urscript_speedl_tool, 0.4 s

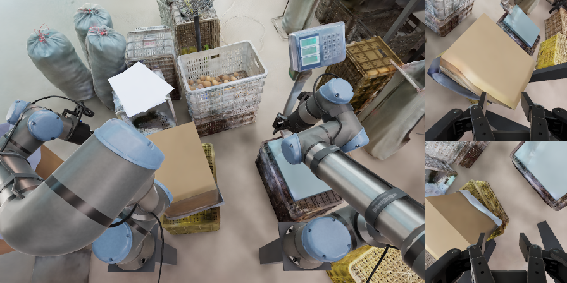R 246 813 456, -25 96 10, 86 27 -43, 52. L -381 808 419, 58 81 8, 69 -44 -57, 52. Camera 1733, -2 88 47, 100 2 0

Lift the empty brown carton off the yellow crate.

speedl(in_tool([-0.010, -0.003, 0.055, 0.01, -0.06, 0.11]), a=5) # right
rq_move(132) # right
speedl(in_tool([-0.031, -0.018, 0.038, -0.08, 0.00, 0.08]), a=5) # left
rq_move(134) # left
